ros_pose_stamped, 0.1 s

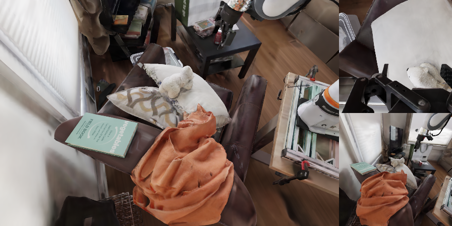R 545 -6 546, 19 -2 -98, -57 81 -13, 89. Camera 443 675 1047, 22 -46 -86, -90 -44 0
pose: {position: {x: 0.5447, y: -0.0058, z: 0.5460}, orientation: {x: -0.304, y: 0.948, z: -0.039, w: 0.090}}
gripper: {position: 0.0886}

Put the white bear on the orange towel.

pose: {position: {x: 0.5988, y: 0.0678, z: 0.5372}, orientation: {x: -0.400, y: 0.915, z: -0.023, w: 0.049}}
